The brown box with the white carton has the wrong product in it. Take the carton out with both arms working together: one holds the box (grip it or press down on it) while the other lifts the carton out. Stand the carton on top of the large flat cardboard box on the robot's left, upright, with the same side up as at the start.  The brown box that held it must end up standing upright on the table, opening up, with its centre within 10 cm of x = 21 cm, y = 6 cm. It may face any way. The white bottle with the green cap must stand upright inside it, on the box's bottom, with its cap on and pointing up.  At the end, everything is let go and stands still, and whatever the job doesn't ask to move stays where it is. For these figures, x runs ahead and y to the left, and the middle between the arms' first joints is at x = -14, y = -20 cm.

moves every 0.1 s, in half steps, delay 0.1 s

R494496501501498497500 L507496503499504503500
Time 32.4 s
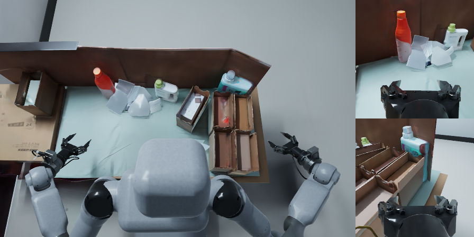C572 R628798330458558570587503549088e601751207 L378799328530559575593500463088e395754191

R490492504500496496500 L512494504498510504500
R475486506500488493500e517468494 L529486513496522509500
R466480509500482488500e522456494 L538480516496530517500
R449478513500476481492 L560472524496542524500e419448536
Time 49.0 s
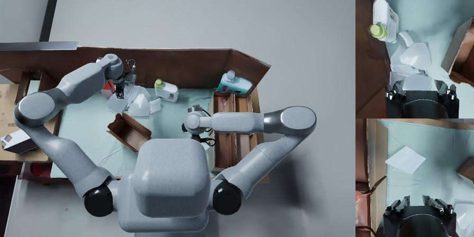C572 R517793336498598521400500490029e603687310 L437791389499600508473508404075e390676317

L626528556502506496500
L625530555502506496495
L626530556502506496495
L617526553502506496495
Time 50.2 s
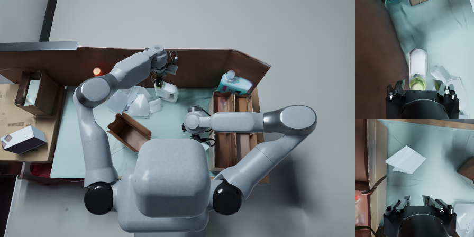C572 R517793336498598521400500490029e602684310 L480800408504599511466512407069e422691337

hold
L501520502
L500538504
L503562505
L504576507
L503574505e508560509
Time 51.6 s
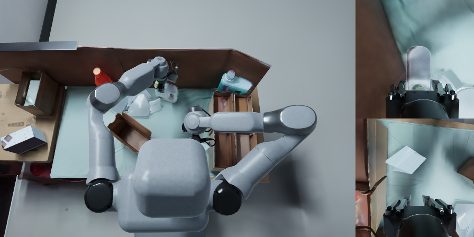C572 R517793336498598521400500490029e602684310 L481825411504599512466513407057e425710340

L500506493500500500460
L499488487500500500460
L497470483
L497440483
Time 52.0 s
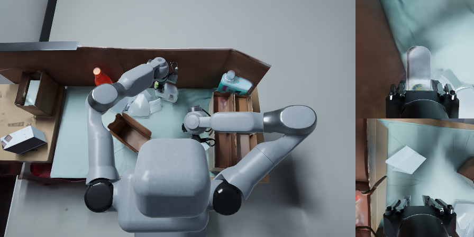C572 R517793336498598521400500490029e602684310 L481825409504599512466512407056e423709339

L500412493499502498460
L499388498502504499460
L499380498502504499460
L490384480500504500460e455438481
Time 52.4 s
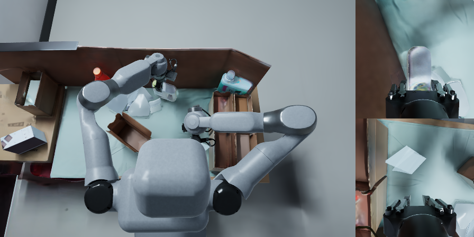C572 R517793336498598521400500490029e602684310 L479810405503600509465509407054e418700338

L481388469502506499490e444438474
L471396452501508497490
L465398444502510499490
L460406435500510500490
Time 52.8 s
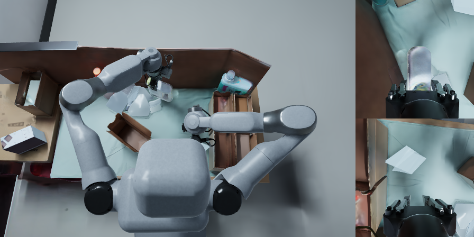C572 R517793336498598521400500490029e602684310 L473792396503600507461508408054e407689332

L458412432500510500490
L453426423500510500490
L450438418500512500490e438438433
L446454411498512501490e439444427
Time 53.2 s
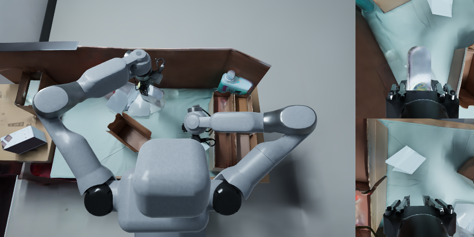C572 R517793336498598521400500490029e602684310 L461777378502600504454505411054e392678320

L443462411500512500490
L442474409498512501490
L444484405498514501490
L444488405499514503490e442482418
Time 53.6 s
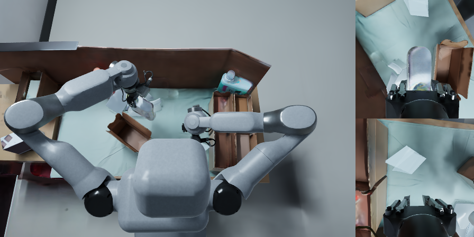C572 R517793336498598521400500490029e602684310 L449773359502600502447503415054e379672305

L443490404499512503490e444484412
L448490412498510501490
L451490420498510501490
L464490442500508500490
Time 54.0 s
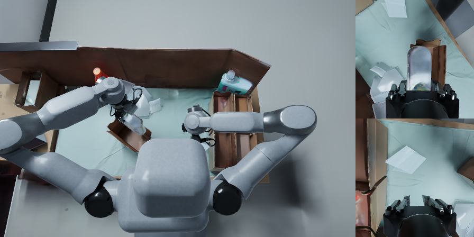C572 R517793336498598521400500490029e602684310 L439772343500600500442500419054e370672292

L477492458502506499490e480490449
L490494483e496482470
L496492498
L501494506
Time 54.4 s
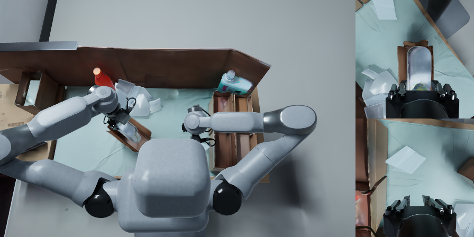C572 R517793336498598521400500490029e602684310 L434772335500600499439499421054e365672283

L503494505
L503494505
L503494505
L502496503
L502496503
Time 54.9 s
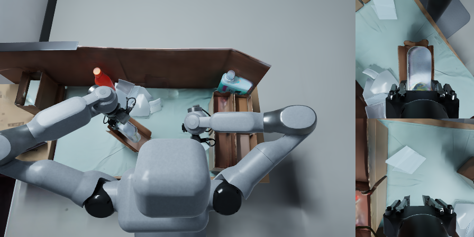C572 R517793336498598521400500490029e602684310 L434771335500600500439500421054e365671283

hold
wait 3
L493520507
L483540515500498500490
L480574510
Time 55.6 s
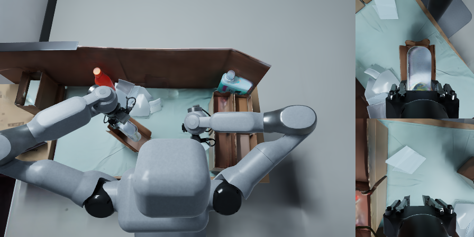C572 R517793336498598521400500490029e602684310 L434774338501600501439501421054e365672285

L488596503497496502490e510512536
L493608493e514516545
L494608490
L495608489
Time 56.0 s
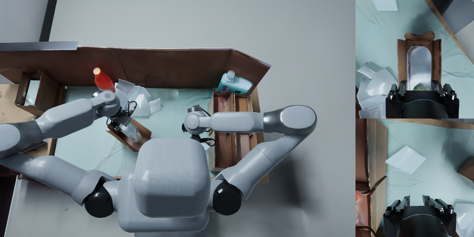C572 R517793336498598521400500490029e602684310 L433793339500600501440501420054e367676292

L495610489
L495602489
L495594489
L496576490
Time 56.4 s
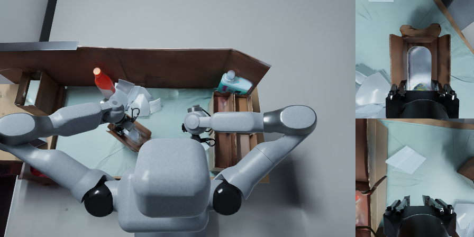C572 R517793336498598521400500490029e602684310 L433813339500600501440501420054e370682301

L495564491
L498548492
L498538492
L498522492
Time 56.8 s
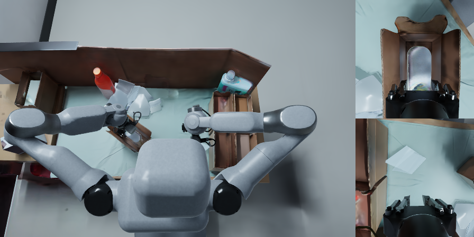C572 R517793336498598521400500490029e602684310 L432821339500600500441500420054e372687306

L495516496
L494514494500500500514
L494512494500500500510
L496510493500500500510
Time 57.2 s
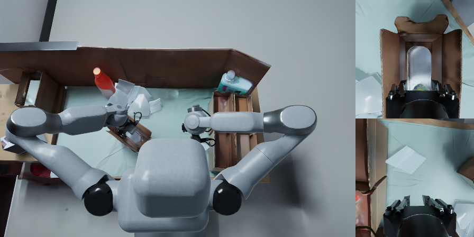C572 R517793336498598521400500490029e602684310 L433823339500600501441501420062e372687306

L495504489
L496482490
L496462490
L500440493
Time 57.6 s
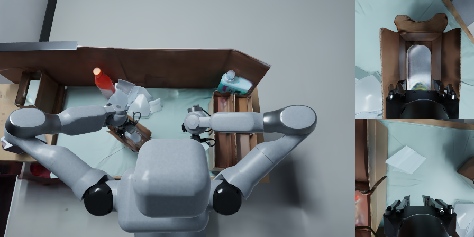C572 R517793336498598521400500490029e602684310 L432821339500600501441500419064e371686305

L500428493
L502408496
L502394496
L502392499500502500510
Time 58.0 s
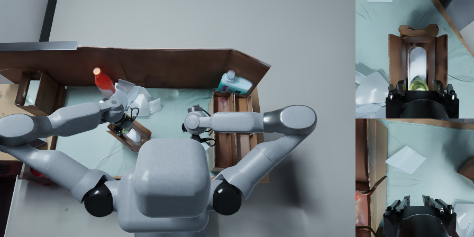C572 R517793336498598521400500490029e602684310 L432804338500600500441500419064e368680297

L500398500502502499510
L500422500502500499513e485490460
L499442498500500500508e489494471
L500474496498500501505
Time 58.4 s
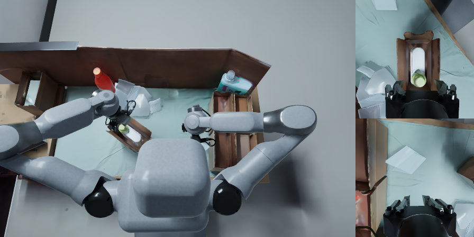C572 R517793336498598521400500490029e602684310 L432786339500600500440500420077e366675288

L499492498
L499502494
L499504494
L498504492
L498504492
L499504494
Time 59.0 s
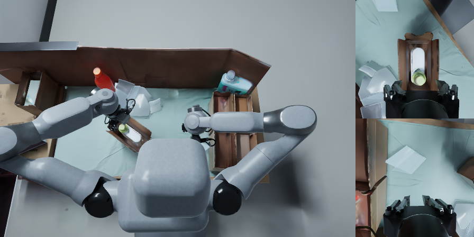C572 R517793336498598521400500490029e602684310 L432783339500600501440500420080e365674287

L500502496
hold
hold
hold
